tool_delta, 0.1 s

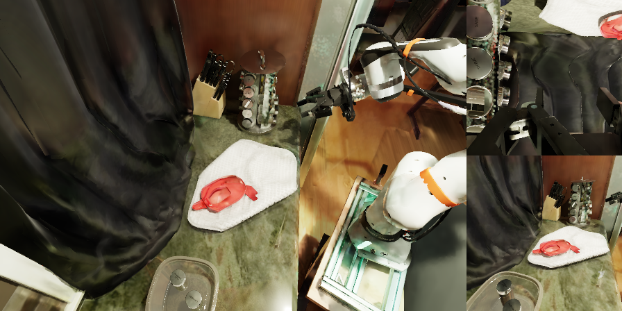R 259 653 761, -91 41 -7, 8 1 -100, 59. Camera 880, 0 78 63, 100 0 0

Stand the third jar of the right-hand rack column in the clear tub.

R523426511527484509499
